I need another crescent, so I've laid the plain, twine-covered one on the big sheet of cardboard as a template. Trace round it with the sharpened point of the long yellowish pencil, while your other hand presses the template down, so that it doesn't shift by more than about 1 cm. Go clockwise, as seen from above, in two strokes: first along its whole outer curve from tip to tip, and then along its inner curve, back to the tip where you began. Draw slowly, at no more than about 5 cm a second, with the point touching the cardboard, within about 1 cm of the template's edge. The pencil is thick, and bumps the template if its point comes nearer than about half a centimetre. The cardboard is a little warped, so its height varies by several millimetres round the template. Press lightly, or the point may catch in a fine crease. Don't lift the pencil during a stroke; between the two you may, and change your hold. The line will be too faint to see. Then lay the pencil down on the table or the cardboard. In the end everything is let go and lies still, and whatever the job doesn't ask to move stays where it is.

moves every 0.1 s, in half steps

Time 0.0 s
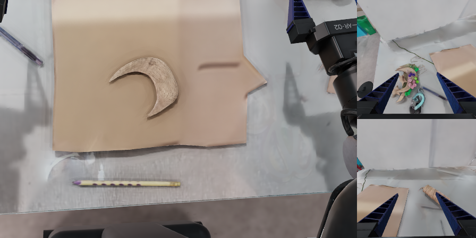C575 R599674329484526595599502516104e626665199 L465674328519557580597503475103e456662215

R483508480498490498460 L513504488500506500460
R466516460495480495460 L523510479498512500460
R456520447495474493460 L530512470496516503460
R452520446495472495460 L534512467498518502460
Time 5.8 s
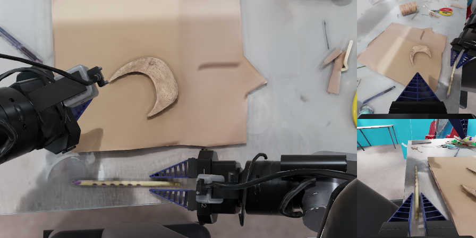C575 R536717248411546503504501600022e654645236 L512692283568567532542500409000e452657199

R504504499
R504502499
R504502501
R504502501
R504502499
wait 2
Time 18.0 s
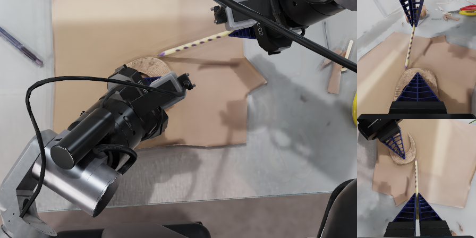C575 R569698311465593491475500597008e638615275 L544710296561556556557518420000e469667199

R519500491499504504500 L498506498
R516500488501504504500 L497506496
R514500486 L497506496
R514502484501504504500 L498506498
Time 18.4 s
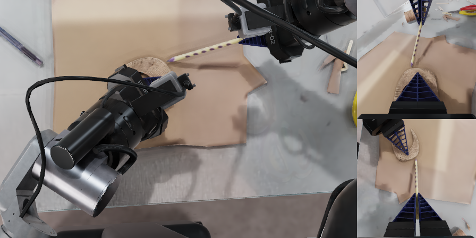C575 R574698308463593491478500597008e643615272 L544710296561556556557518420000e469667199

R514502484501504504500e525510478 L498506498
R514502482501504504500e525510478 L498506498
R511502480501504504500 L497506496
R509502481501504504500 L497506496
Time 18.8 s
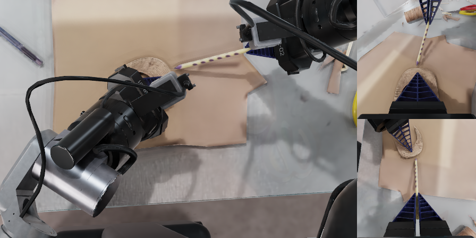C575 R577700304461592492480500598008e648616267 L544710296561556556557518420000e469667199

R509502479501504504500 L498506498
R509502479501504504500 L498506498
R507500479501504504500 L497506496
R505500479501504504500 L497506496
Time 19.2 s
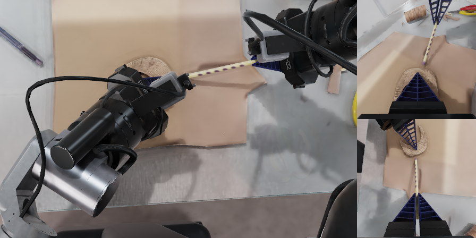C575 R580701299460591493483500599008e653615263 L544710296561556556557518420000e469667199

R505502479501504504500 L498506498
R505502479501504504500 L498506498
R505502477501504504500 L497506496
R501502476500504502500 L497506496
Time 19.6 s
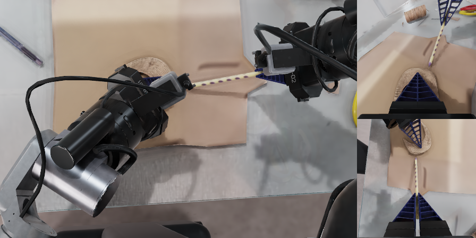C575 R582702294458591494486500599008e656614259 L544710296561556556557518420000e469667199

R499502476500504502500 L498506498
R494502473501504504500 L498506498
R496502472501506504500 L497506496
R492502469499508504500 L497506496
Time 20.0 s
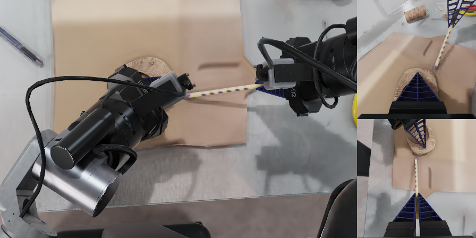C575 R582702289457590496490500600008e659613256 L544710296561556556557518420000e469667199

R488504471500508502500 L498506498
R484502472500508502500 L498506498
R480500470500508502500 L497506496
R480500474500508502500e503516492 L497506496
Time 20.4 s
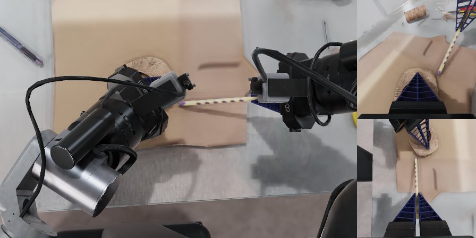C575 R580703283457590499497500600008e660614254 L544710296561556556557518420000e469667199

R478500475500508502500e501518494 L498506498
R474498475500508500500 L498506498
R474496475500508498500 L497506496
R474496473500508498500 L497506496
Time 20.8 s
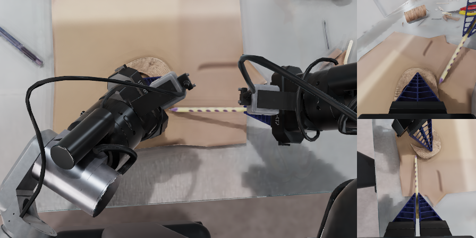C575 R576703279458591502504499600008e660617254 L544710296561556556557518420000e469667199

R474496475500508500500 L498506498
R472498476500506500500 L498506498
R468496474498506500500 L497506496
R475498477500506498500 L497506496
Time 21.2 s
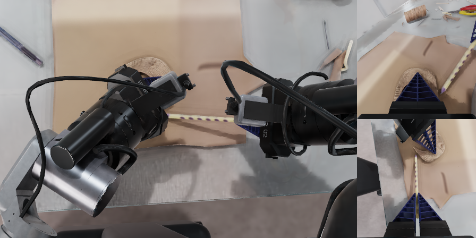C575 R572704274460592505510500599008e658620255 L544710296561556556557518420000e469667199

R477498483500506500500 L498506498
R480496485500504500500 L498506498
R489498491 L497506496
R487498492500502500500 L497506496
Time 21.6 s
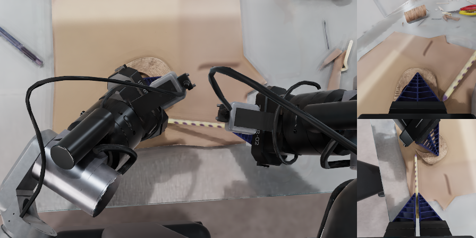C575 R570704272461592506513499599008e656623257 L544710296561556556557518420000e469667199

R487498494 L498506498
R484496490498502500500 L498506498
R486496490500504500500 L497506496
R487496492 L497506496
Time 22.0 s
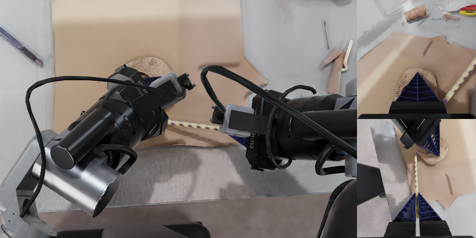C575 R568703270463592507516499599008e654625258 L544710296561556556557518420000e469667199

R491498493 L498506498
R494498497 L498506498
R494498499 L497506496
R494498501 L497506496
R496498501 L498506498
R496498501 L498506498
R496498501 L497506496
R496498501 L497506496
L498506498
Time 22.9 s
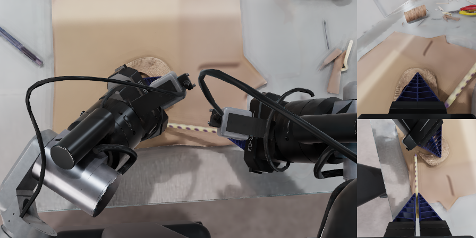C575 R567703269462592507516499599008e653625259 L544710296561556556557518420000e469667199

L498506498
L497506496
L497506496
L498506498
R501486510501490492500 L498498498
R500470518504480485500 L497488496
R498462531509474481500 L490480503490502497500
R496464529509472479500 L484474512483506492500
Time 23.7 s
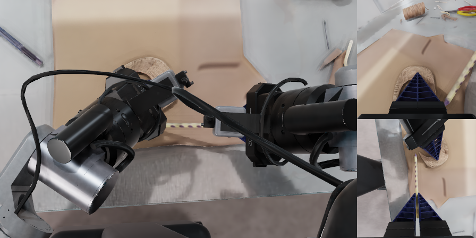C575 R567698272471596504501496600008e647622266 L543709294563559551556511418000e467666202

R490468532507470481500 L479472523481508493500
R486472532507470481500 L481476523479508491500
R482474531507472479500 L483484521477508491500
R480476529507472479500 L484492518477508493500
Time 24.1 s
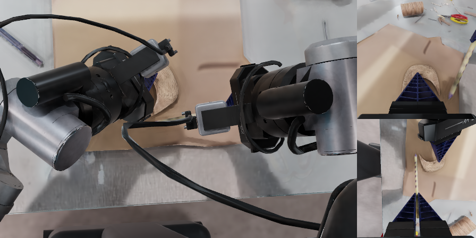C575 R564692278484599504478492597008e634618276 L539707297569563535551492414000e459664216

R478476529507472479500 L486494518477508491500
R478476527507472479500 L486494516475508491500
R473478526507472479500 L484496518475508493500
R473480526507472479500 L486494518477508491500
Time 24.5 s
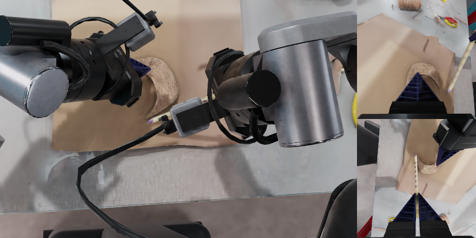C575 R558687284497600507457492590008e619613283 L536707299575564518544473414000e457661228

R471484524507472479500e418448523 L486496518475506491500
R469486524509474479500e418440517 L486498516475506491500
R467488525509474479500 L490504516481506493500
R468490520507476481500 L494512513487504496500
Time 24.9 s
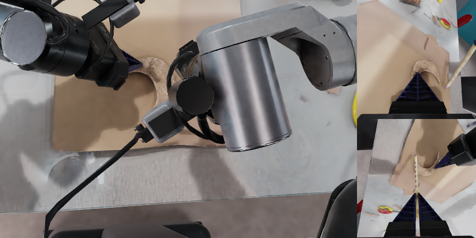C575 R551684288510599513439495579008e603605286 L533708301578562504538457418000e458659237

R480494515504484487500e447464499 L501508508494502497500
R485500510504486487500e455462498 L505504503
R488504514504486487500 L505504503498502498500
R487506508503488492500 L506504503
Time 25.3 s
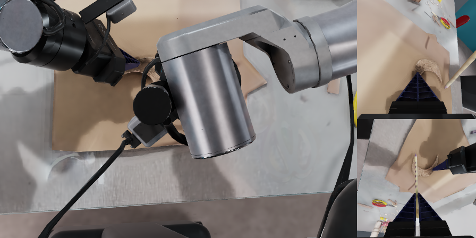C575 R547684290516597517431499572008e594600286 L533710301579562501537454419000e459659240

R499508508501496496500 L504506501
R505510507e494480499 L504508499
R509510507e498478498 L504510499
R512506511 L502508500
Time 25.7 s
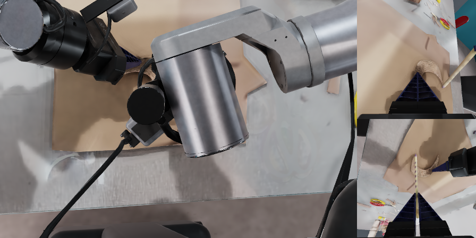C575 R548686291517597518430499571008e592598286 L533710302579561501536454419000e460659241

R511508509 L500508498
R509506507 L500508498
R507504505 L500508498
R504502501 L500508498
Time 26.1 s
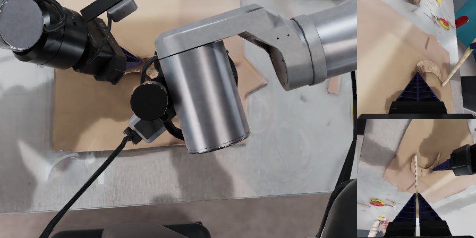C575 R549687292517597518430499571008e593598286 L533710302579561501536454419000e460659241

L500508498
R504502501 L500508498
R504502501 L500508498
L500508498
L500508498
L500508498
L500508498
L500508498
L500508498
L500508498
L500508498
R505498505504500497500 L500508498
R510496513505502493500 L500508498
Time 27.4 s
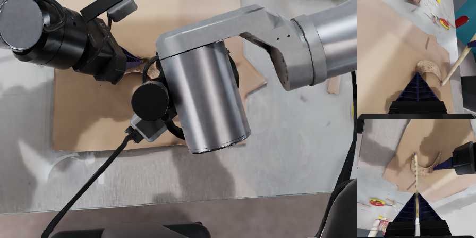C575 R550687292518597519430499572008e593598286 L533710302579561501536454419000e460659241

R514496514507502493500 L500508498
R512496514507502493500 L500508498
R512496514507502493500e483480496 L500508498
R508496517507504493500e481478495 L500508498
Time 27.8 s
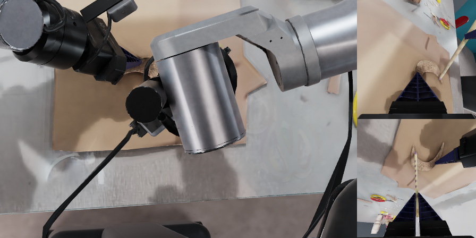C575 R553686295524595523431500573008e591597285 L533710302579561501536454419000e460659241

R507494519509504493500 L500508498
R505496520507502493500 L500508498
R501496520507502493500 L500508498
R497494521507504493500 L500508498
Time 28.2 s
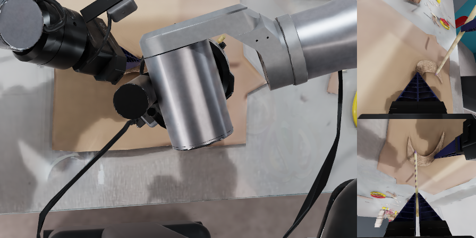C575 R554686299529592527433500574008e588595284 L533710302579561501536454419000e460659241

R495496521505504495500 L500508498
R495498525e483486494 L500508498
R495500523504502497500e485486494 L500508498
R493498525 L500508498
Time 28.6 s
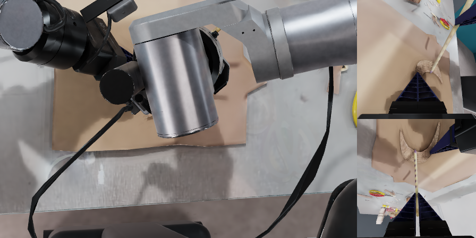C575 R553686303531591528434500575008e584594283 L533710302579561501536454419000e460659241

R489500520502504500500 L500508498
R487500520 L500508498
R493500505500520500500 L500508498
R499500492500536500500 L500508498
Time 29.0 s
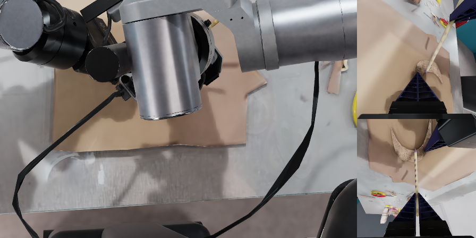C575 R552686306535590526442499582008e582596283 L533710302579561501536454419000e460659241

R506502483500540500500 L500508498
R509502479500540500500 L500508498
R509502475500540500500 L500508498
R506502473500540500500e483498494 L500508498
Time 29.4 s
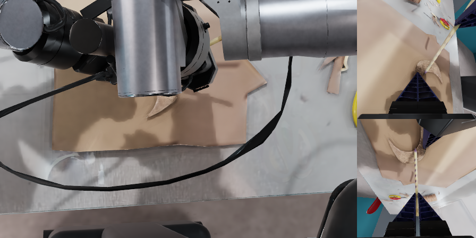C575 R554686301541590514469499595008e579598282 L533710302579561501536454419000e460659241

R506502471500540500500e483494494 L500508498
R505500475502538500500 L500508498
R502500473500538500500 L500508498
R502500471500540500500 L500508498
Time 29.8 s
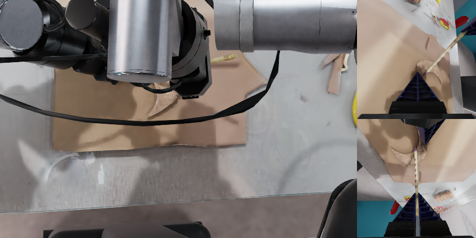C575 R556687295544590502497499600008e578598282 L533710302579561501536454419000e460659241

R504506471501538508500 L500508498
R508512471500536514500 L500508498
R510516468500534516500e548482514 L500508498
R507516465502534518500e550482511 L500508498
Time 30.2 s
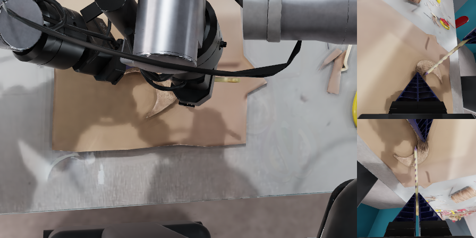C575 R557689288534594493525499597008e586597284 L533710302579561501536454419000e460659241

R510518468507528521500 L500508498
R514524468508524525500 L500508498
R511528466508520529500 L500508498
R512532468510520529500 L500508498
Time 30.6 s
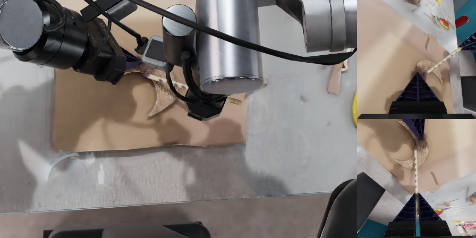C575 R559695283514599495543498590008e601595286 L533710302579561501536454419000e460659241

R510534466512518529500 L500508498
R503534465514518528500 L500508498
R502530482509502523500 L500508498
R500528500506486517500e548530495 L500508498
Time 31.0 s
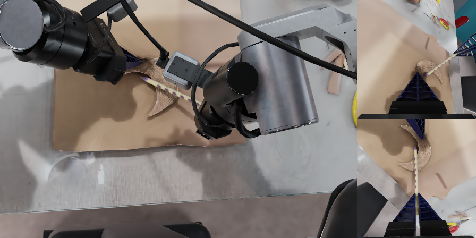C575 R559701279497600503549499587008e613595285 L533710302579561501536454419000e460659241

R494518513506486511500e532532496 L500508498
R489510508501486506500 L500508498
R486502512500484502500 L500508498
R484500512500484500500 L500508498
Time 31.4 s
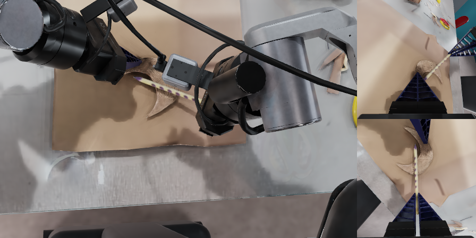C575 R559704282492600504538499593008e616600285 L533710302579561501536454419000e460659241

R481498511500484498500 L500508498
R480498513500484498500 L500508498
R482498513500486498500 L500508498
R483496510500486498500 L500508498
